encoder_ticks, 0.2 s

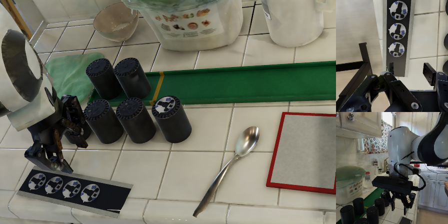R joints 34 20 2 -135 3 155 129, 412 299 106, -2 1 -100, 99 -11 -2, 56. Camera 0 -202 708, 60 39 -70, 24 -92 -31
2430,2277,2074,517,2086,3807,3517,56

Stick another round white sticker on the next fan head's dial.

2467,2313,2062,508,2070,3854,3566,55
